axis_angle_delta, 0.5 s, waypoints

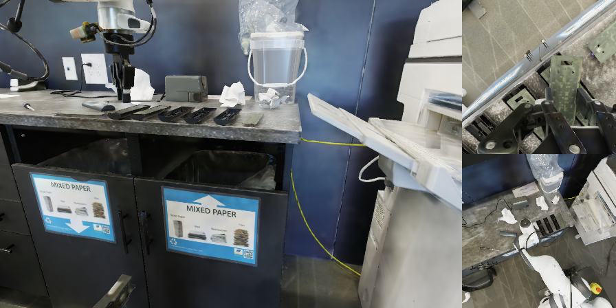R 694 183 54, -4 3 -100, 63 77 0, 36. Camera 26 -262 149, 92 19 -33, 20 -98 1

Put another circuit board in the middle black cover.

position: 1.4 -9.7 0.6; rotation: -0.02 -0.03 1.00 23.2; gripper: 0.0
